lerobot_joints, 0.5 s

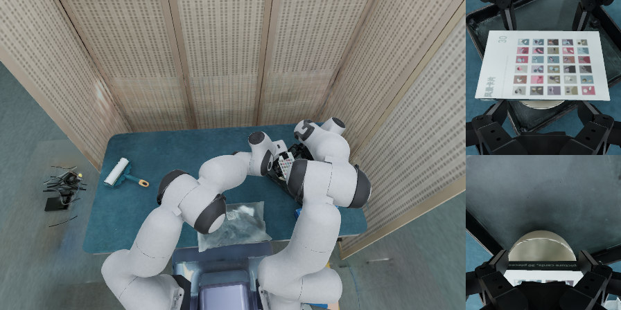R joints -12 28 -9 -110 25 125 -6, 562 -411 104, -5 32 -95, -97 -22 -3, 85. L joints -43 41 -1 -93 -30 152 13, 541 -298 116, 9 -42 -90, -98 -22 0, 85. Camera -80 -40 1192, 55 -2 -84, -4 -100 0
{"right_j1.pos": -12.1, "right_j2.pos": 27.7, "right_j3.pos": -9.4, "right_j4.pos": -109.6, "right_j5.pos": 25.5, "right_j6.pos": 124.7, "right_j7.pos": -6.2, "right_grip.pos": 100, "left_j1.pos": -42.8, "left_j2.pos": 41.4, "left_j3.pos": -1.1, "left_j4.pos": -92.8, "left_j5.pos": -29.8, "left_j6.pos": 152.5, "left_j7.pos": 12.9, "left_grip.pos": 100}

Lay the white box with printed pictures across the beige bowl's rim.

{"right_j1.pos": -11.0, "right_j2.pos": 29.0, "right_j3.pos": -8.7, "right_j4.pos": -109.0, "right_j5.pos": 25.5, "right_j6.pos": 123.6, "right_j7.pos": -4.9, "right_grip.pos": 100, "left_j1.pos": -44.5, "left_j2.pos": 46.0, "left_j3.pos": -0.3, "left_j4.pos": -87.1, "left_j5.pos": -29.1, "left_j6.pos": 152.3, "left_j7.pos": 10.0, "left_grip.pos": 100}
